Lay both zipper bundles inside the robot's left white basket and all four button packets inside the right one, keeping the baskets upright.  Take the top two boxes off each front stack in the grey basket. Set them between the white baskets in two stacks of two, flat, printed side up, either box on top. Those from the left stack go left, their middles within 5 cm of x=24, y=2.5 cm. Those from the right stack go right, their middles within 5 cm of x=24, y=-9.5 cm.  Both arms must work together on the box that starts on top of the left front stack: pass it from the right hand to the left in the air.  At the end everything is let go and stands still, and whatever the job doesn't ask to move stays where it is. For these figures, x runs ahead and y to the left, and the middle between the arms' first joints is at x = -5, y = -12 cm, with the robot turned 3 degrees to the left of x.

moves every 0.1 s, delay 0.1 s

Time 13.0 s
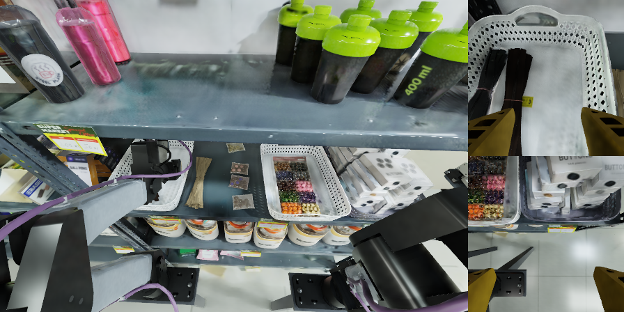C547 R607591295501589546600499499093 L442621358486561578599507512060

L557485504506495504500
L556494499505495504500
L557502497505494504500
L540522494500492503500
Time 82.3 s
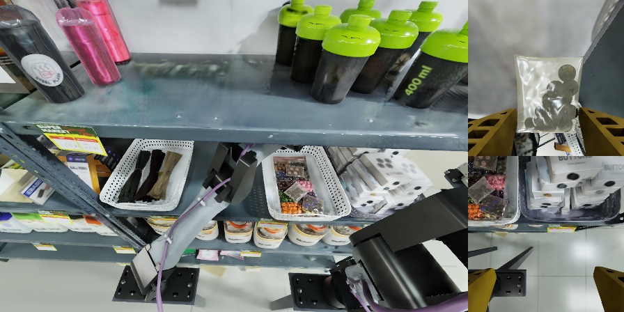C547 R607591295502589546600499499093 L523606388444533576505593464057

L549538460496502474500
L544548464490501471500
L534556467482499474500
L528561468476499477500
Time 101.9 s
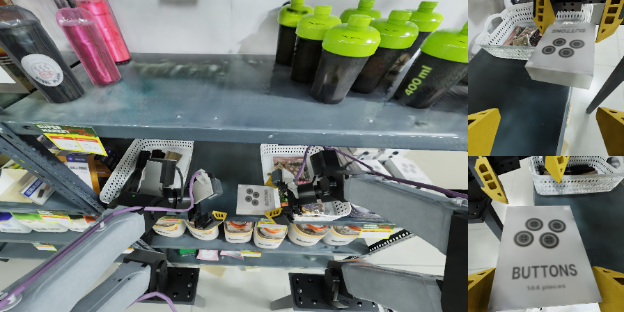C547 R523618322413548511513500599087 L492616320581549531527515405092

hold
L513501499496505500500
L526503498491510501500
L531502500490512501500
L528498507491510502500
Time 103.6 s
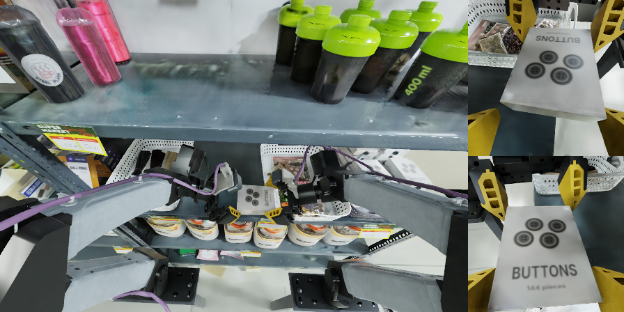C547 R523618322413548512513500599087 L504620321582557507510498400092

L513491503501504499500
L510493505
L506494507
L506495507
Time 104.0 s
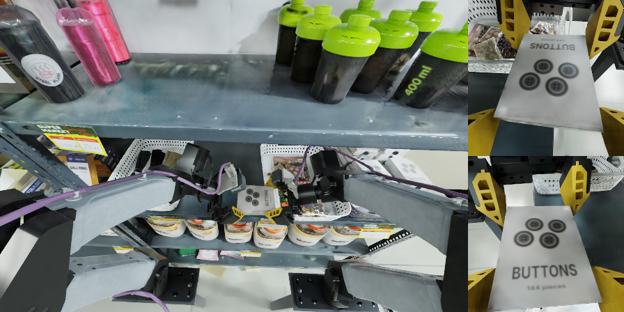C547 R523618321413548511513500599087 L507620321582557504506499400092

L506494506
L506494506
L504495505
L502497504
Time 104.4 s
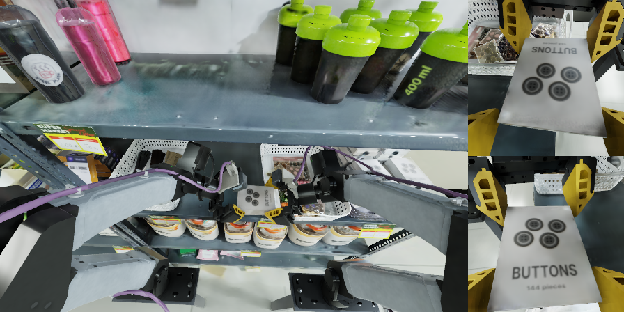C547 R523618322413548511513500599087 L508619321583556504505499400092

L501497503
L501497503
L501497503
L501497503
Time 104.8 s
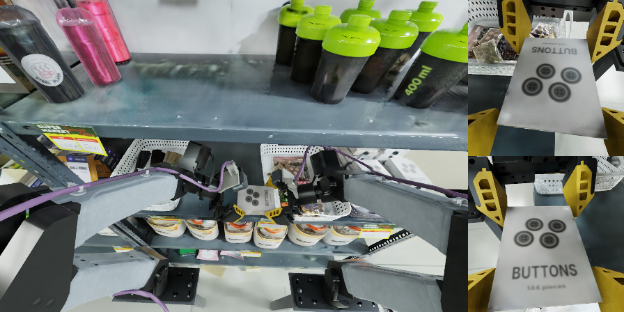C547 R523618322413548512513500599087 L508619321582557503505498400093

L501497503
L501497503
L501497503
L501497503
L501498502
L501498502
L501498502
L501498502
L501498502
L500498502
L500498502
L500499502
L500499502
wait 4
L505499498501505499500
L509499494501509499500
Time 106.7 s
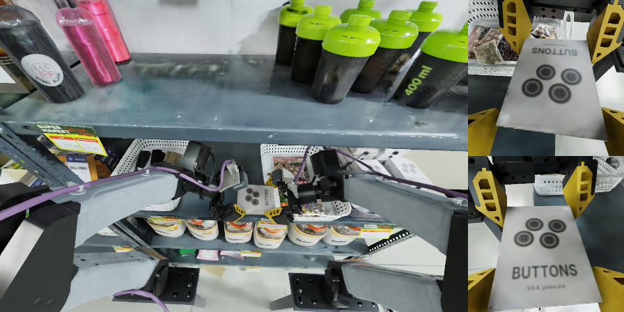C547 R523618322413548512513499599087 L508619322583556503505498400093

L508499494501508499500
R500501498 L505500494501506500500
R500501498 L501502494500504500460
R500502499 L500502494499503500460
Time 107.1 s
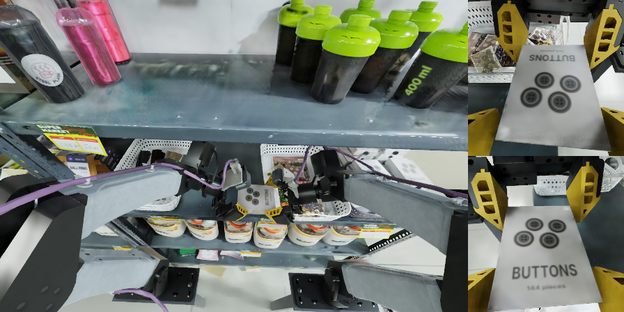C547 R523617322413548512513499599087 L510618322583556500500499400090

R499502498 L499502496499502501460
R499502498 L499502496499502501460
R499502498 L499502496499502501460
R499502498 L499502496
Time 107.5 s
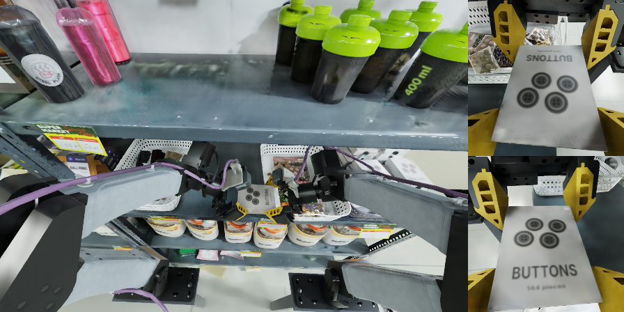C547 R523617322413548512514499599087 L510618321583556499500499400086

R499502498 L499502497
R499502498 L499502497
R500502498 L499502497
R499502498 L499502496
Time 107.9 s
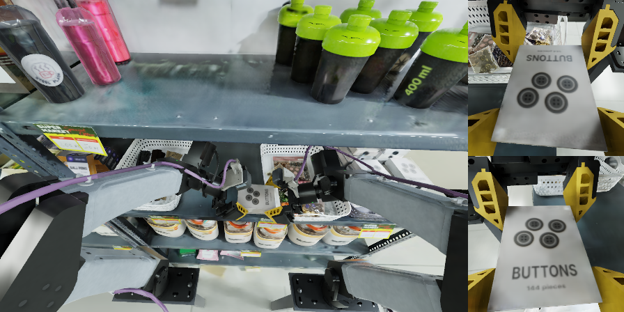C547 R523617322413548512514500599087 L510618321583556498499498400086

R499502498 L499502496
R500502498 L499502496
R500501499 L499502497
L499502497
L499502497
L500502497
L500502498
L500501498
L500501498
L500501498
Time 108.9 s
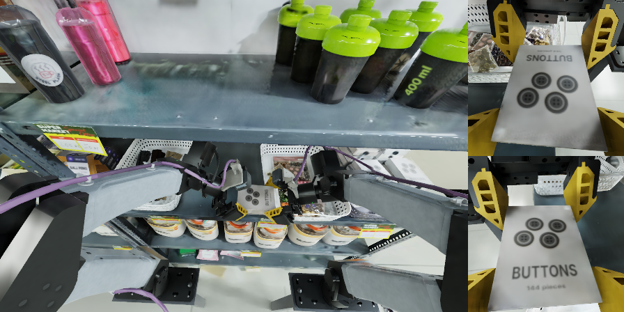C547 R523618322413548512514501599087 L510618321583556498499498400086

L500501498
L500501498
L500501498
hold
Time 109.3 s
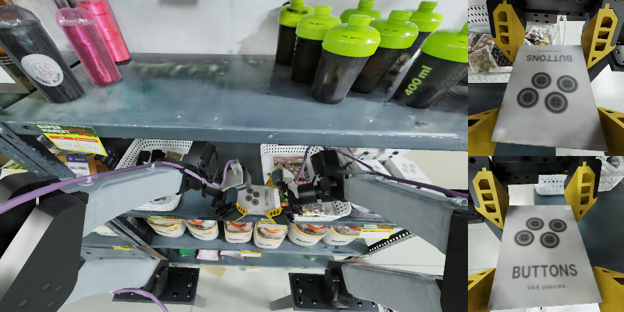C547 R523618322413548511513500599086 L510618321583556498499498400086

L500501498
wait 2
R500500500500500500514 L500502500
R500500500500500500507 L499502501
R508490490500496500507 L499502501
R519480484499495499500 L499502501496497501490
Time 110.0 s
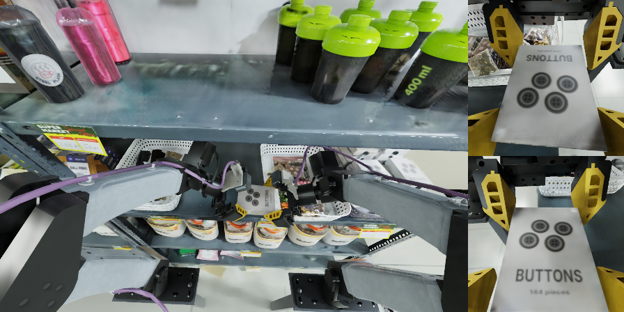C547 R523618320412547509509499600092 L510618321583556497495502400086

R535476497498505501500 L499502502495495501490
R547476513499515504500 L497504505494493503490
R557483526499526504500 L485499515495482503490
R561486533501531502500 L473494523496472501490
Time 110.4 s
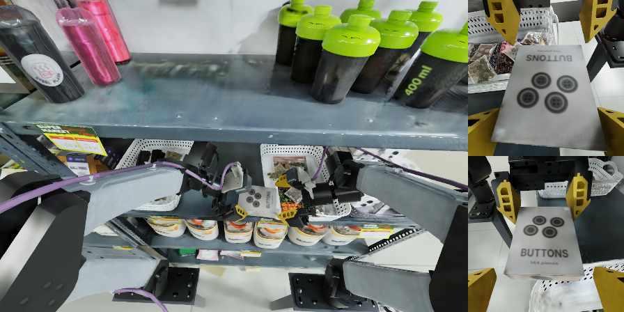C547 R533612320412545514516500599092 L511618320584555496493504400086

R562484536504533501500 L469490529499464500490
R564483538505534500500 L473485532502461499490
R569479539508535499500 L481487533502461498490
R575476541510537497500 L483492536501459497490
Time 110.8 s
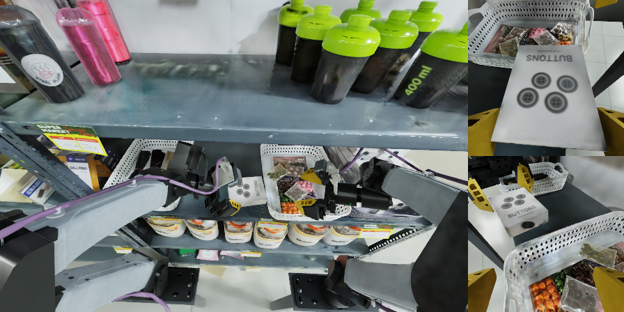C547 R550610328419541542546501589092 L503617327580556521522506403086

R581472539511537497495 L484496536501458496490
R586470537511537497495 L486495535502458494490
R591469532511537500500 L487493533504458491490
R595466528511538501500 L485490533505458489490
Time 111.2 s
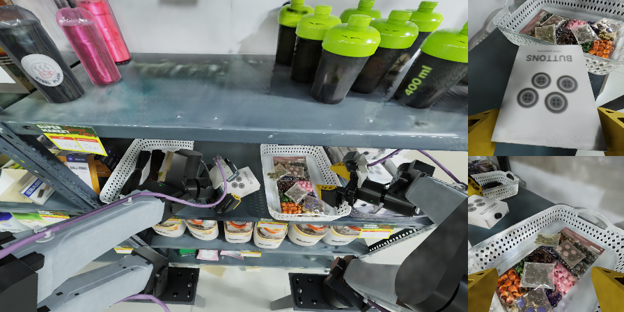C547 R571606336438536570574497567088 L499620334567558546553506415086

R597466521511537502500 L484489531506457486490
R598466516510536503500 L482487530508457484490
R599470510510534504500 L481488527508457482490
R601471505510533503500 L478490525508458482490
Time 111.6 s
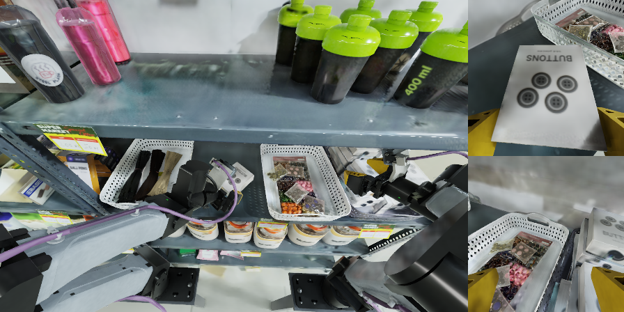C547 R596600340463528589592498539088 L496623338551554566577504437086

R601474500511530498500 L475492522508458481490
R601475497512528492500 L472493519509458481490
R592488496509523487500 L468500514508460484490
R584499496506519484500 L464505510507462487490
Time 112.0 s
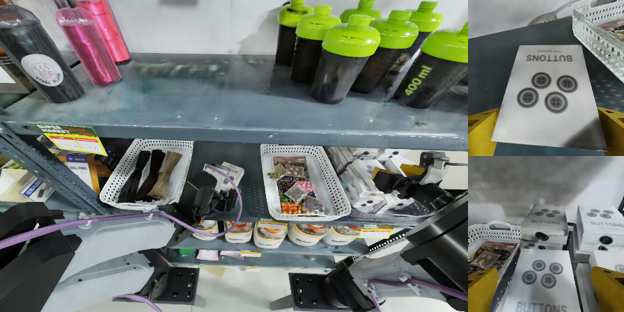C547 R620601340485522596599503515088 L491628341532551580593498464086

R571501496504515487500 L463509508505468491490
R565498496503513489500 L464511506503473495490
R551490496502512491500 L475508506502481497490
R539489495501511492500 L484506507502486498490
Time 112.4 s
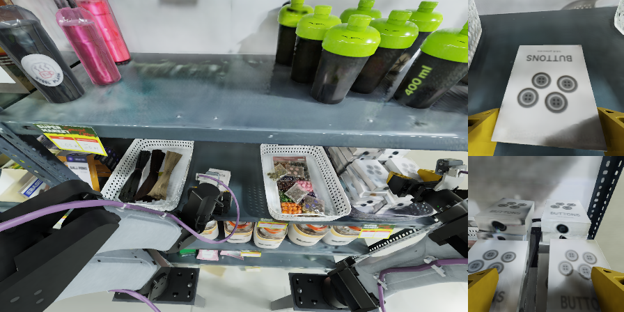C547 R634606340492519598600498509088 L483637340513553584599498485086

R529489495501510494500 L488504508502488499490
R528489495501510494500 L490503508502489499490
R528489495500510494500 L490501508502490499490
R528489495501510494500 L490503507500490501490
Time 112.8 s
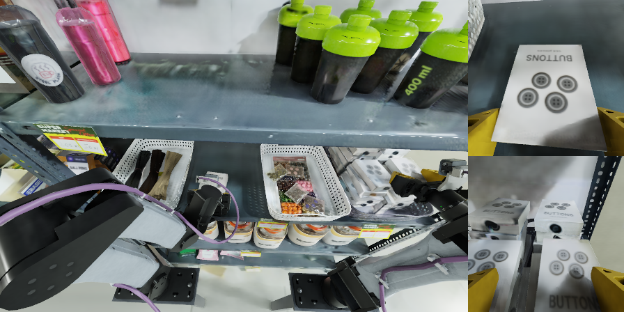C547 R636606339493519598600498508088 L481640340510555583599500489086

R526489496501509494500 L491505505499491501490
R520491498501507494500 L491507504498492502490
R513493500500505495500 L490507502498492502514
R507495501500503497500 L490507501497493502507
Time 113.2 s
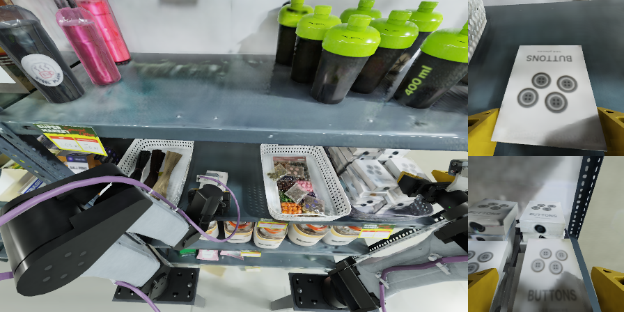C547 R641604338500519598600495501088 L482640342508554584600500490087

R503497500 L490507500497493501507
L491503501499493500500
L492501503500493499500
L492501503500493499500
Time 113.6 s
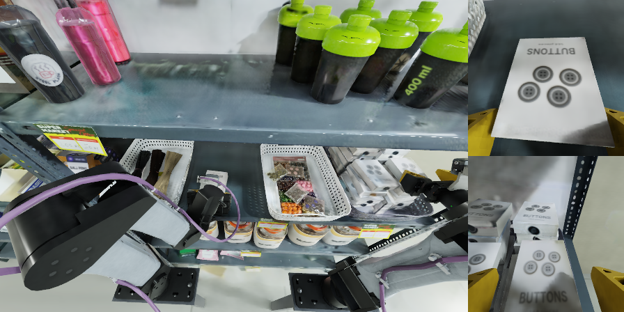C547 R643604338503519598600493499088 L481642341507556583600502491092

L493499503500493500500
L494498503501494500500
L495489503504496498500
L496480502507498495500
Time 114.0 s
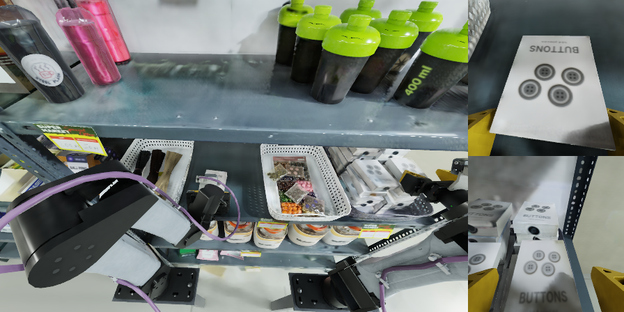C547 R643604338503519598600493499088 L480643342504557582600501495092

L498472496510500492500
L499466490513502490500
L498480488509503493500
L499492490504503497500
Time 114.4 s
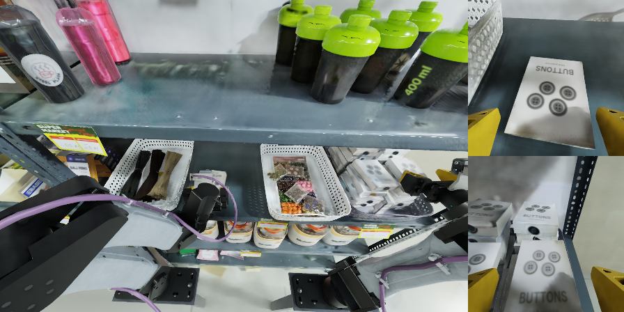C547 R643604338503519598600493499088 L479634342506547588600493497092

L503500493501503500500
L503500494501503500500
L503500494501503500500
L503501494500503499500
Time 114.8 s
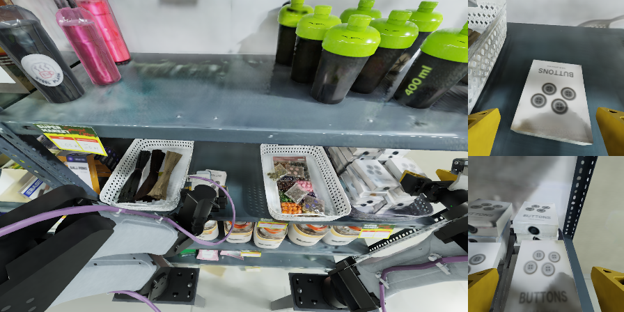C547 R643604338503519598600493499088 L478633341506546589600492497092

L503499496501503499500
L503498498
L503499499
L504498500
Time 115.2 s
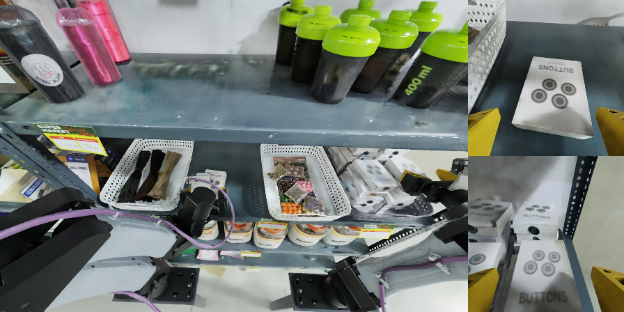C547 R643604338503519598600493499088 L478634340507546589600492496092

L504497501
L503498501
L503498501
L502499500
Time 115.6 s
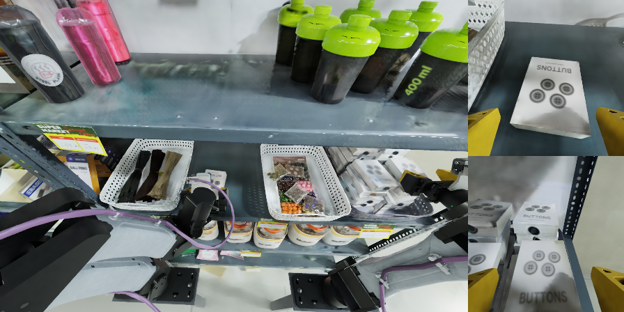C547 R643603338503519598600493499088 L478633340508545589600491495092

hold
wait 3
R501500498500499499500 L514501495494509504500
R503500497500498499500 L528502491489518507500
R503506497499498501500 L522490493487519508500
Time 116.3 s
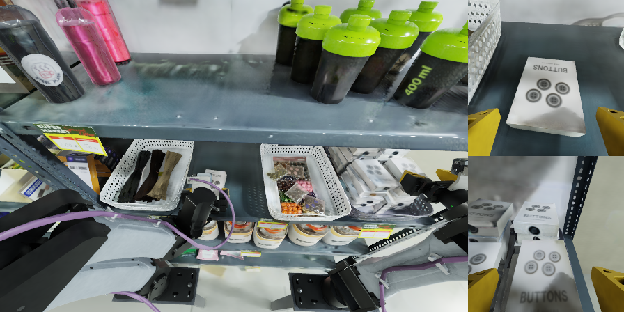C547 R643604338502519598600493499088 L480633339512546588599491491092

R503512499499498504500 L510479498488515508500
R502519501498498506500 L480480496486506509500
R502526501498499508500 L456488492484499510500
R502528501498499508500 L438499485481492510500
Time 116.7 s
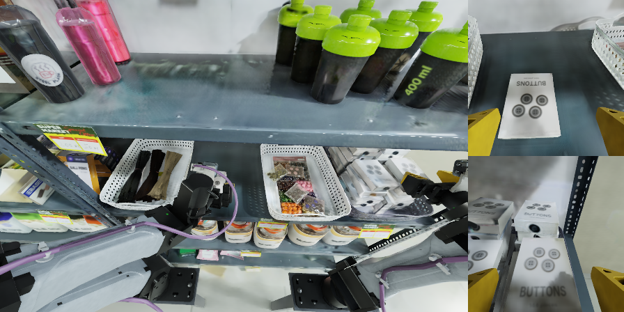C547 R643605337501520598600494500088 L483622340521549584598492480092

R502525501498499508500 L433502479480489508500
R502519501499499506500 L433501473482486506500
R501516501499499505500 L435497470483484504500
R501515501499500504500 L438495465485481502500
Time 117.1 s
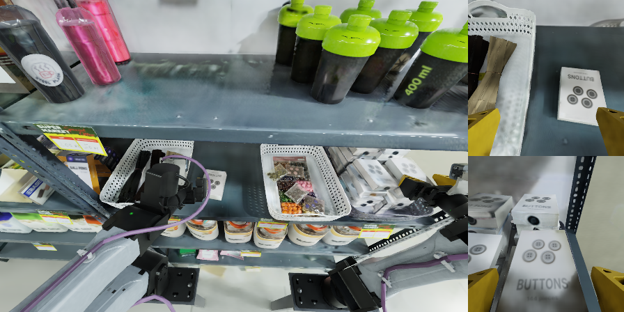C547 R643608337500521598600497500088 L460618337503558581600495499092

R501515502499500504500 L439493463487478501500
R501515502499500504460 L442493462488476501500
R501515502499500504460 L443493462489475500500
R501512501499500503460 L448493464487475499500
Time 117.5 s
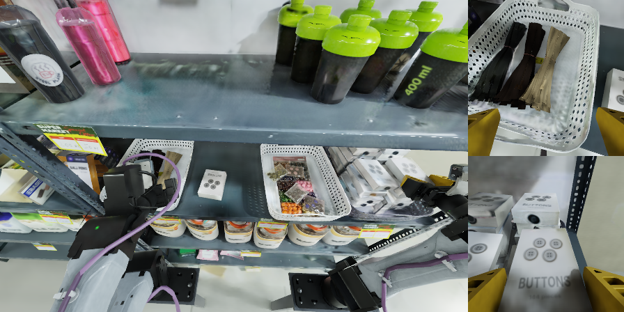C547 R643608337499520598600498501072 L438614328479563575596497529092

R501512501498501503460 L451495466486476497500
R502512501497502503460 L460496471487479495500
R502512500497502503490 L464499475488481494500
R502503499500502503490 L481500484492489495500
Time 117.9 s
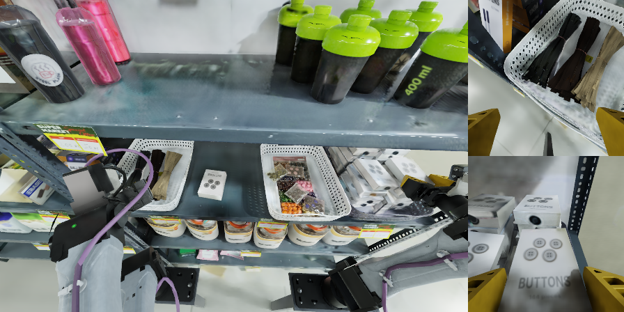C547 R643608337497519598600498503072 L420612319460570559583501556092

R502494498503503503490 L493498491495496496500
R502487497505503503490 L501496496498500497500
R500480495508502502490 L502495498
R500481496507501500490 L501495498
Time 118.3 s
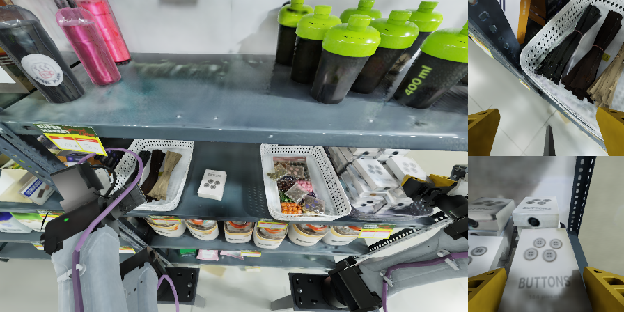C547 R644608337498517599600502501072 L417613316458573553579501561092

R500482496506500498490 L500495497
R498484498504499497490 L500496498
R497487498503498497490 L500500498
R496488498503498497490 L501502499
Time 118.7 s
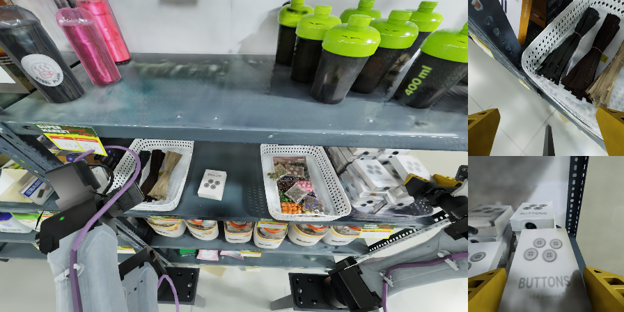C547 R645606337500514599600504499072 L416612316458574553579500561092

R496488498503498497490
R497489499503499497490
R497490499502499497490
R498491499501500497490
